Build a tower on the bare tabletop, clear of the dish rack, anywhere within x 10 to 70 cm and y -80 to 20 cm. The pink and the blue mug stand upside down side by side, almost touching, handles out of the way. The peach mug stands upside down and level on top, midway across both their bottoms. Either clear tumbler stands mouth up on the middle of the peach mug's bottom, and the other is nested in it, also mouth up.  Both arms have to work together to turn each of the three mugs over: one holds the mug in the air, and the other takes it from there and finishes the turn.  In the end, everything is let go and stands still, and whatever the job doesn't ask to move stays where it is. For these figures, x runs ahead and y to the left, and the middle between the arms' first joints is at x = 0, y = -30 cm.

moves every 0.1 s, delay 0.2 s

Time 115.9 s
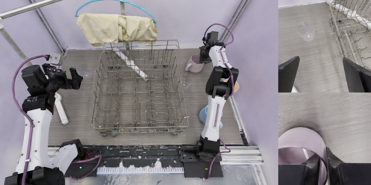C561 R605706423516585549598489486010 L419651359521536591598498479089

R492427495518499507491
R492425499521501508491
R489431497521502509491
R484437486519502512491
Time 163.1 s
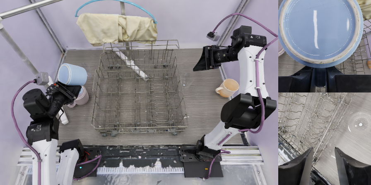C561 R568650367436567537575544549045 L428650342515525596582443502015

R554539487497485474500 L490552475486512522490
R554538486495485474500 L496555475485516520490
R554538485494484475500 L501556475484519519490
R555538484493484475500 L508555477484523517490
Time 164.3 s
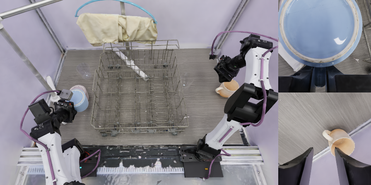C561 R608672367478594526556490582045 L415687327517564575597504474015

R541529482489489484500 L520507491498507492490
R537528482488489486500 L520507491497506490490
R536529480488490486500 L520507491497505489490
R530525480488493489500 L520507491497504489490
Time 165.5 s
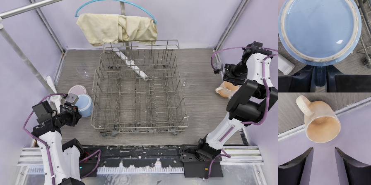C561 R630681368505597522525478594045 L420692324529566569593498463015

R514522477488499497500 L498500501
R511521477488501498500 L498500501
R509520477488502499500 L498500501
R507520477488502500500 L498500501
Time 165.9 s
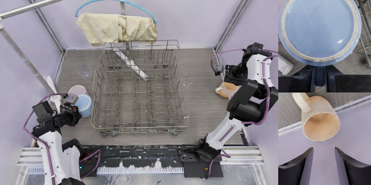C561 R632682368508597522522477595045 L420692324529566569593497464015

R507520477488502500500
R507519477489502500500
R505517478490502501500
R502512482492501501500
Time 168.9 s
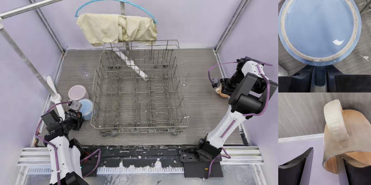C561 R634704359500600496517504598045 L418708325525562575594503466015

R502502499 L502501505501502498490
R502502499 L502500505498502496490
R502502499 L502500504496502495490
R501502499 L503500502495502495490
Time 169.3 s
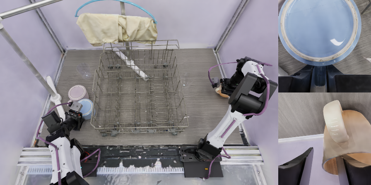C561 R634704359500600496517503598045 L418709326525560576594504466015

R500502499 L502499500496501496490
R499502499 L502499499497501498490
R499502499 L502499497497501498490
R499502498 L502499497497500498490
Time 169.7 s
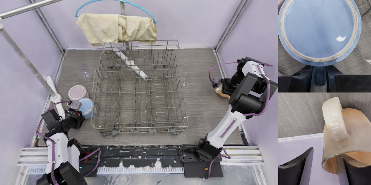C561 R635704359500600497517503598045 L418710327528561574593500464015

R499501498 L502499497497500498490
R499501498 L502499497497500499490
L502499498
L502499498
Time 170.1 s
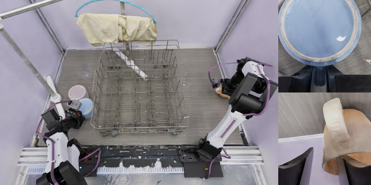C561 R634705359500600497517503598045 L418710327529561574593500464015

L501500498
L500501498
L500502498
L500502499
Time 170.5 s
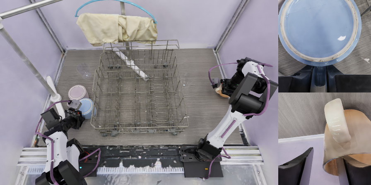C561 R634705358500600496517504598045 L418709327529562573593498464015

L500502499
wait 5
R500499500500500500460 L500502499499499499540
R500499500500500500460 L500502499500499499540
R500499500500500500469 L500501499500500500536
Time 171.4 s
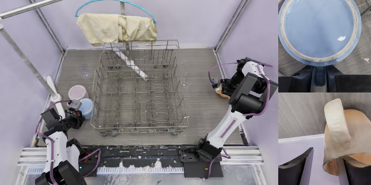C561 R634705359500600497517503598031 L418709327529562572593498464018

R500500498499501500488
R500499499499501499488
R500499499499501500488
hold
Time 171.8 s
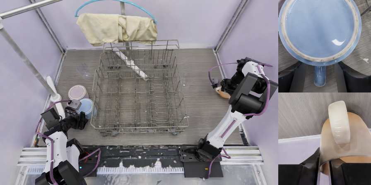C561 R634705359499600497517503599012 L418709326529563572593497465054

R499490499501500498490 L498494494
R497481499503500497490 L496487489
R491470498507500497490 L494479484
R485458497511499496490 L495471483
R476450499516500497490 L500468483502503497492
R469447507521500499490 L504469483501503494492
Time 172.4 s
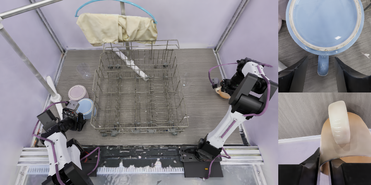C561 R633704356499600497517503599012 L414705323524564573595500469054

R462451512523501501490 L509465490503499489494
R458458516523501504490 L511459497505496485500
R457463516523501505490 L514455504507493481500
R457463518524501505490 L514452508507490477500
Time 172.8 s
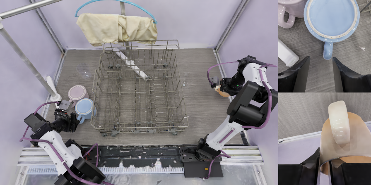C561 R623691354499600510518491598012 L412695320523562575596497472047

R457462519525501505490 L515450511507489475500
R456461521525501505490 L515450513506490473500
R456461522526500505490 L517450515506492472500
R456463522525500506490 L518450517505494472500
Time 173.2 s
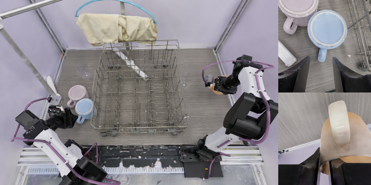C561 R612686353494598521520481596012 L414684322525555580597485481047

R455463521525500507490 L521452519503497471500
R455463522525499507490 L523453521503500471500
R454462522526499508490 L523454524502502472500
R453462523526498509490 L523455526502503473500
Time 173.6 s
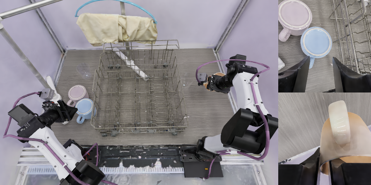C561 R599679354490594534521469593012 L418671326530547583592464487047

R453461523526497509490 L525455527501505474500
R453460523526496510490 L526456527500507475500
R452460523526496510490 L527456527499508476500
R451459523526495511490 L528457527498508477500
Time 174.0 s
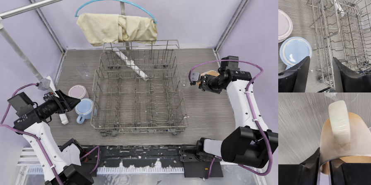C561 R586674354483588545522459589012 L426661332543540581580442485047

R450458523526495512490 L530459525497508478500
R449457523526494512490 L532460524496508478500
R449455522527494513490 L533458522496509479500
R448454522527493514490 L533459522495509479500
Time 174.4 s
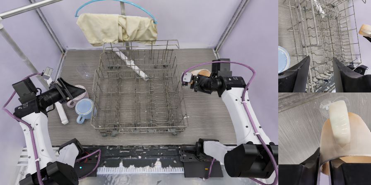C561 R573670354475581553522452585012 L434653339558534574564424485047

R449452522527493514490 L534460521493509479500
R448450522527493515490 L535461519492509479500
R447449522527492515490 L537461518491509480500
R447448521528492516490 L537461517490509480500
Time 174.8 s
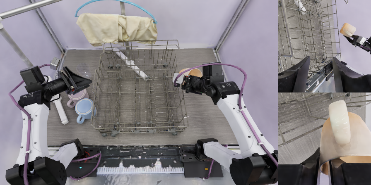C561 R558666354463572559521445581012 L446644346571528564544411490047

R448446521528493516490 L537462517489509480500
R448444520528494517490 L537463516489509480500
R447442520528494517490 L537463515488509481500
R447440519528494518490 L538462514488509482500
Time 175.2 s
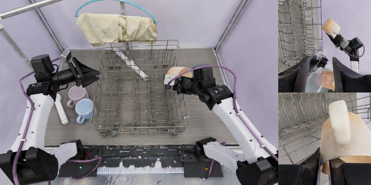C561 R545664354453564560519440578012 L456637350580524555529404498047

R447440519528494519490 L537460513489509483500
R447440518528494520490 L536460512490509483500
R445441518527494520490 L524469508494506488500
R445440516527494521490 L513477505498504492500
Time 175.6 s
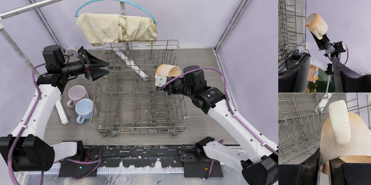C561 R530659354442552562518434573012 L469628355588517544512402514047

R458442516524497519490 L504482502501502495500
R459440514525497520490 L502485501503502497500
R457438513525497521490 L501487501504502498500
R463441512524498519490 L501488501505502499500
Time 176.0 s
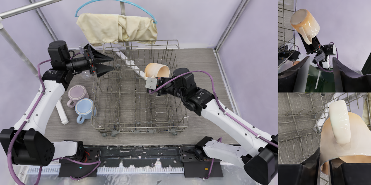C561 R518657355435545561518430570012 L472626356590514541507402519047

R462441510523497520490 L501491501505501499500
R466439510523497520490 L501495500503501499500
R466438510523498521490
R471440507521498519490
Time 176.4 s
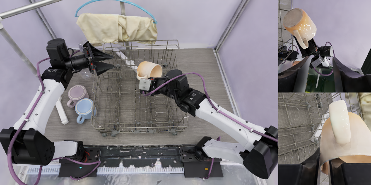C561 R509655356430536561519426565012 L472622356591511541505401515047

R474440506520498519490 L500502500
R478440505520499519490 L500503500
R479440506520499519490 L500503500
R479442505519499518490 L500503500
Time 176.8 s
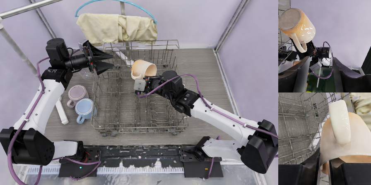C561 R502654357427530561520424562012 L472622356591511540505401515047

R481443504518499518490 L500503500
R482443504518499518490 L500503500
R482442503518499518490 L500503500
R483441503518499518490 L500503500
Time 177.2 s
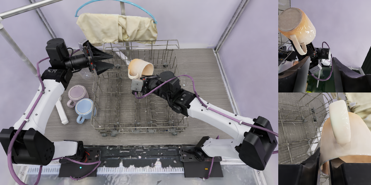C561 R499653357425527561521423560012 L472622356591511540505401515047

R486442502517499517490 L500503500
R489443503517500517490 L500503500
R491442503517500517490 L500503500
R492443502516500516490 L500503500
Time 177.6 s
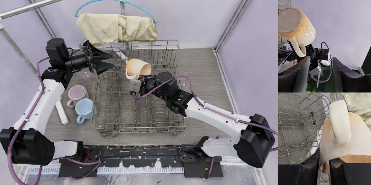C561 R496653357424525561522422559012 L472622356591511540505401515047

R492445502516500516490 L500503500
R492446501515500515490 L500503500
R493447502515500515490 L500503500
R495451502514500514490 L500502500
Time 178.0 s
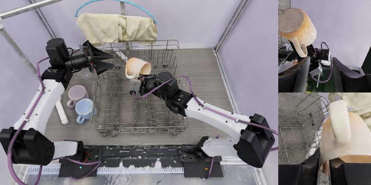C561 R496651357424522561523421557012 L472622356591511540505401515047

R497454503512500513490
R498460503511500511490
R499465502509500509490
R499470501508500508490
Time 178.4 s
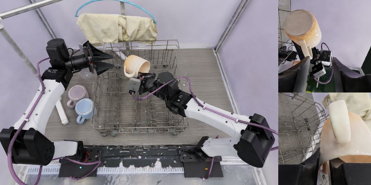C561 R494646358423514562528420553012 L472622356591511540505401515047

R499477501506500506490
R499484501504500504490
R500493501
hold
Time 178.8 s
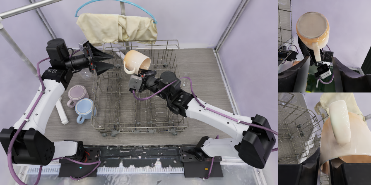C561 R494638358422505563534419548012 L472622356591511540505401515047

R500505500
R500506500
R500506500
R500506500
R500506500
R500506500
R500506500
R500506500
R500506500
R500505500
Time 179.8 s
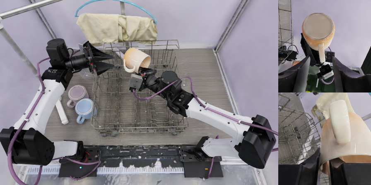C561 R494637358422503563534418547012 L472622356591511540505401516047

R500504500
R500503500
R500503500
hold
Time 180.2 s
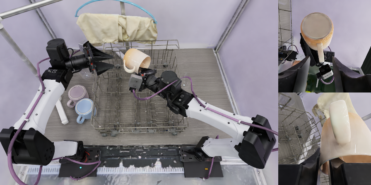C561 R494638358422504563534419547012 L472622356591511540505401516047

hold
L502504498494501501500
L504508496487502502500
L508504496487504503500
L512496496491506503500
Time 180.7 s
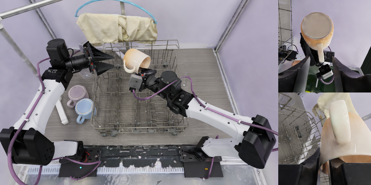C561 R494638358422504563534419547012 L472624356591513539506402520047

L516490497497507502500
L519490496500508501500
L521494496501509501500
L522495497501509500500
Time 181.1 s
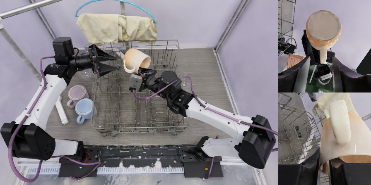C561 R494638358422504563534419547012 L477625355593519532509405530047

L523494496502509500500
L524493494502509500500
L517490495503507499500
L515489496504506499500
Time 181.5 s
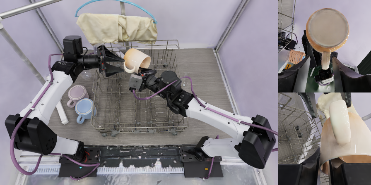C561 R494638358422504563534419547012 L484627354595521524513406532047

L512490496504505499500
L513489496504506499500
L512489497504505499500
L510489497504504499500
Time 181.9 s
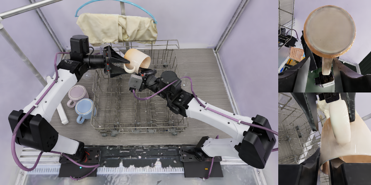C561 R494638358422505563533419547012 L489628352596521518515406532047

L509490497503504499500
L509491497503504499500
L510491498503504499500
L508492498503503499500
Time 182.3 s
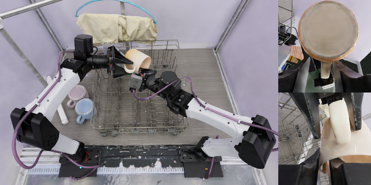C561 R494639358423505563534419547012 L492627351597521514516406531047

R499498500 L506492499503503499500
R498498499 L504492500503502499500
R498498500 L503492501503501499500
R498498499 L502492501503501499500
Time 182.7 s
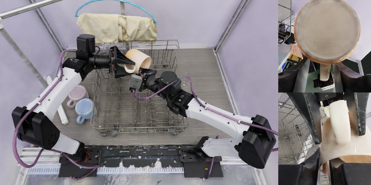C561 R495639358423505564534419547012 L493627350597521512517406531047

R498498499 L502492501503501499460
R499498500 L502493501503501499460
R499496500 L501496500502501500466
R497497498 L501498500500500500488
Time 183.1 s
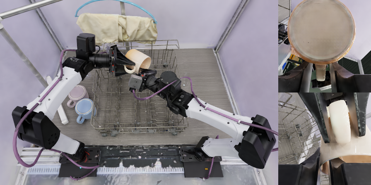C561 R495639359423505564534419547012 L494626351597520512516405528013

R497498498 L501498500500500500488
R497498498 L501499500500500500488
R497498498
R498497498
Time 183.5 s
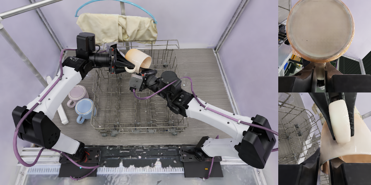C561 R495639359423505564534419547012 L494626351597520512516405528013

R498498498
R498498498
R498498498
R498498498
R498498498
R498498499
R498498499
R498498499
R498498499
R498499499
R498498499
R498498499500499500533
R498499499500499500533
R498500499500499500529
R502507501 L498498499
R502507501498501499500 L498499499
R502507501 L499499499
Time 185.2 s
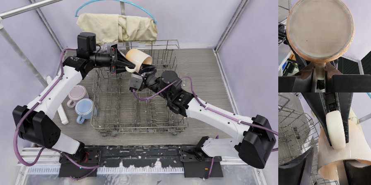C561 R494637358422503563534418546044 L494626351597521512517406530013

R502507501 L498499499
R509506496 L498499499
R515504490499502500500 L499499499
R525504481500502501500 L499499499
R534506475501502502500
R542516477499504502540 L490501499504498502490
R546525483496505501540 L481504498506495504490
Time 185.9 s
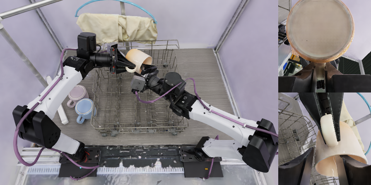C561 R496632354421498561536418544044 L494626351597521512517406529013

R549534495491506502533 L469507496510492508490
R552538505487507504507 L459508494513489510490
R553542514483508506500 L452508491516487512490
R550545515481507508500 L451510488518488514490
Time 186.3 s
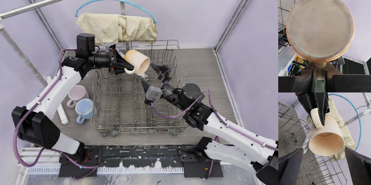C561 R510629345420487559543419540088 L490629351595526518522405523013

R547545515479507509500 L452513487517489515490
R547544514479507510500 L453516489516489516490
R546543515479508511500 L452519490515489517490
R547543515479509511500 L452519491514490517490
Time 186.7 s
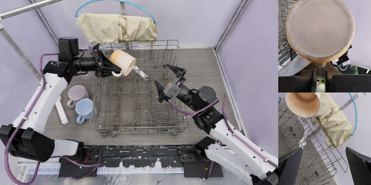C561 R522633348424485564552426544088 L478630349589532533530405510013

R546545516478509511500 L452518491514490518490
R546544517478510512500 L453518491514490518490
R546545517478510512500 L454519491513491518490
R546546516478510513500 L454519491513491518490
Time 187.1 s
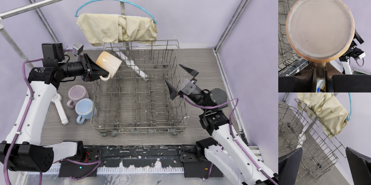C561 R537636351431482570563438546088 L462634348577540549547412499013

R547548516478510512500 L454519492512492519490
R547550516477510513500 L454520492512492519490
R546552516477510513500 L455521492511493520490
R545553514478509513500 L456522491510493520490
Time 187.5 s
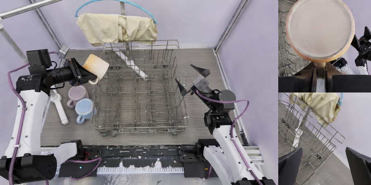C561 R550641355438483576571448547088 L448639347564546562563422493013

R543555513478509512500 L457523491509494521490
R543555511479509512500 L458525491508495522490
R541556510479508512500 L460528491507496522490
R540557508480508512500 L461530491506498523490
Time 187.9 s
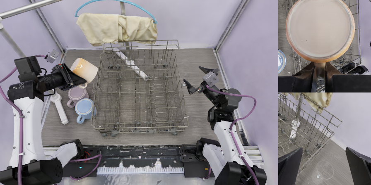C561 R562649360443489581577459548088 L435644345549550571578438491013

R537560507480507511500 L464533491505500523490
R534561505481507511500 L465535492505501524490
R530562503481506510500 L469538492504503524490
R528561502482506510500 L471538494504504524490
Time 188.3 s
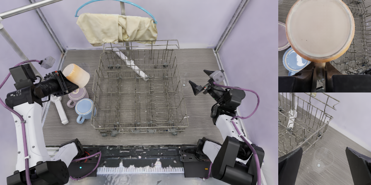C561 R571660364446496584581469550088 L425652343538556574588454490013

R525563501482506510500 L473538496505506525490
R523563501483506509500 L475538498505507525490
R518549497486506507500 L481526500505504519490
R516545496487507506500 L483522501504504517490
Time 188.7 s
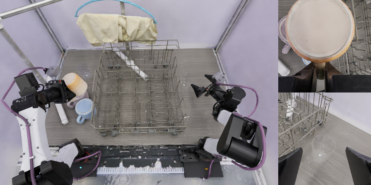C561 R577673366446502584582479553088 L418665339529563572595474484013

R516541496488507505500 L485518502505503516490
R516545496487508505500 L487520502505503515490
R516541495487508505500 L490516501503502511490
R515534495489508504500 L493508502503501507490
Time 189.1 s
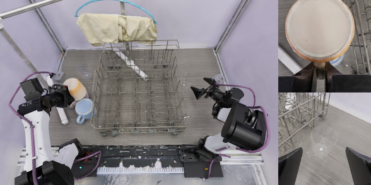C561 R579683368445506583582486555088 L414675338521567571597492478013

R515530495490508504500 L495500505504500504490
R515532495489508504500 L497500504504500502490
R515531495489508505500 L498500503503500501490
R515528495490508504500 L499501502
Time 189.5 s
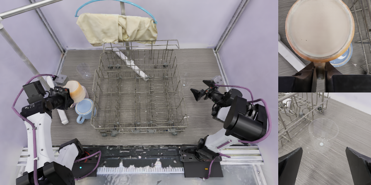C561 R580688368446508584583488555088 L412677338519568571597497477013

R515527496490508504500
R514526496490508504500
R514525496491508504500
R514522496491508503500
